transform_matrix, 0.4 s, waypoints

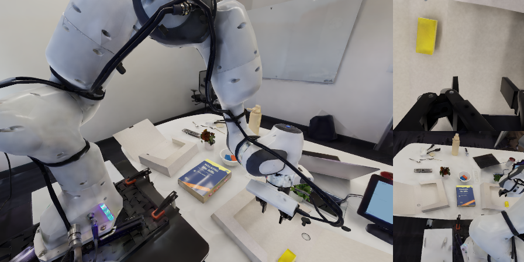R 437 -384 113, -1 -7 -100, 5 100 -7, 57. Camera -16 -464 644, 63 64 -44, 70 -71 -2
matrix: -0.998 0.054 -0.013 0.437 0.055 0.996 -0.068 -0.384 0.009 -0.069 -0.998 0.113; gripper: 0.057

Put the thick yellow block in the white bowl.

matrix: -0.983 0.183 -0.014 0.399 0.183 0.980 -0.079 -0.445 0.000 -0.080 -0.997 0.099
